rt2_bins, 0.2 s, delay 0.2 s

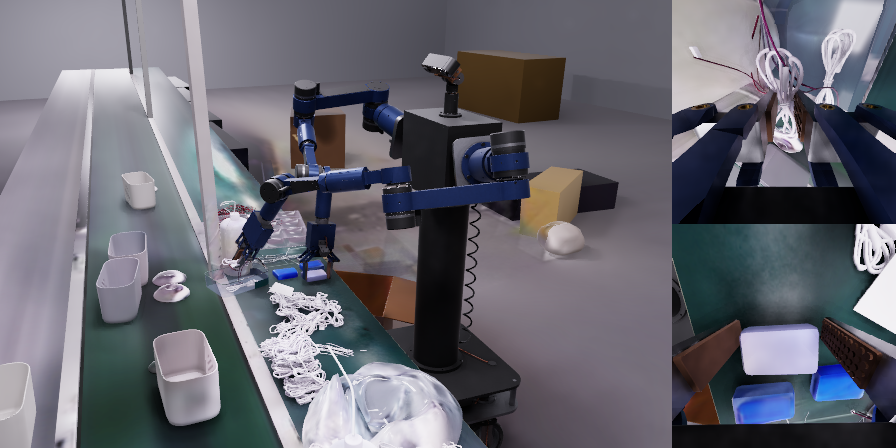R 382 -24 14, 14 10 -99, 99 6 14, 73. L 616 -93 82, 39 -40 -83, -16 86 -49, 15. Camera 938 1677 851, -32 -88 -34, -94 34 0

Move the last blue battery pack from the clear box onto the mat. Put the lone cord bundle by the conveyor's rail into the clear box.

0 130 129 126 125 154 129 1 128 128 119 128 128 128 216
